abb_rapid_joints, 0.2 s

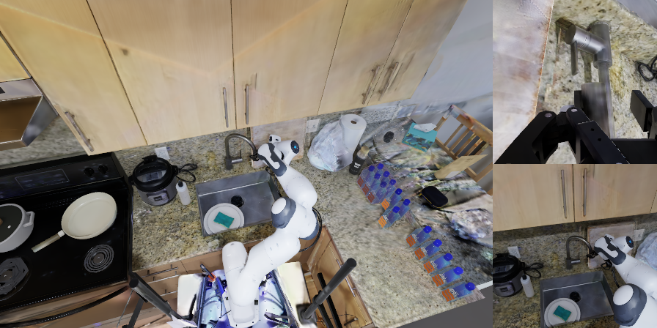R joints 96 -48 -109 -105 1 144 -71, 698 -191 400, 55 49 -67, -67 75 -1, 51. Camera -342 21 1596, 63 -10 -77, -16 -99 0
MoveAbsJ [95.5,-47.8,-108.8,-105.4,0.6,144.0,-70.7], vmax, fine, tool0;
g_MoveTo 50.7;

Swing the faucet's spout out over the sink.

MoveAbsJ [84.5,-40.0,-99.2,-124.7,4.3,157.4,-65.1], vmax, fine, tool0;
g_MoveTo 49.8;
